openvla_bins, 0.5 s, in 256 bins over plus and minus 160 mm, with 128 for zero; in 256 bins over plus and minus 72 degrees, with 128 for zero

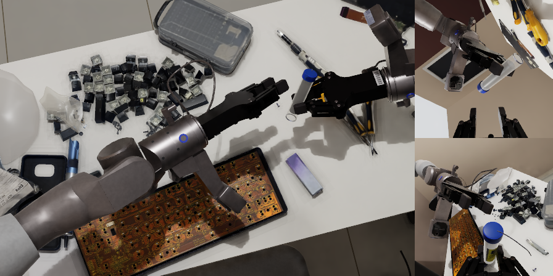R 152 -57 1005, -96 23 16, -4 -68 73, 18. L 103 -80 952, 83 -50 23, -36 -18 91, 33. Camera 1076, 0 -27 -96

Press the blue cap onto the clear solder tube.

140 141 148 157 132 111 0 128 128 128 40 181 104 124
